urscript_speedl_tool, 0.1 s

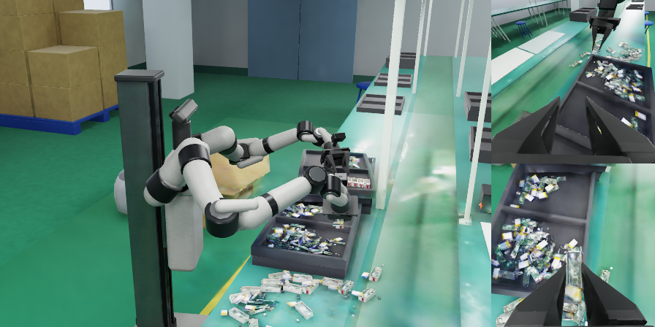R 291 720 1473, 13 80 59, 99 -4 -16, 23. L 339 669 1738, 17 45 -88, -98 5 -17, 40. Base. Camera 875, 0 34 94, 100 0 0

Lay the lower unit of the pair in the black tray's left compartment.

speedl(in_tool([0.098, 0.036, 0.067, 0.05, 0.03, -0.15]), a=5) # right
rq_move(221) # right
speedl(in_tool([0.022, 0.025, 0.082, -0.21, 0.04, 0.11]), a=5) # left
rq_move(138) # left
set_base([0.000, 0.000, 0.00])
